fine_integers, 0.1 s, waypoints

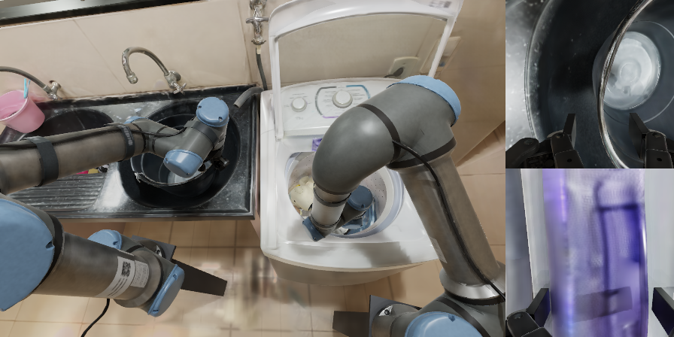R 595 -180 -59, 98 21 4, -4 -1 100, 88. L 360 251 77, 2 33 -94, 38 87 32, 50. Camera -3 -102 821, 43 23 -87, 25 -96 -14
59530,-17959,-5850,10777,13286,13861,8760,36028,25064,7731,-6050,-29939,-5194,5040

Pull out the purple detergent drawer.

59514,-17887,-5565,10765,13287,13872,8720,36040,25044,7770,-6140,-29889,-5072,4989
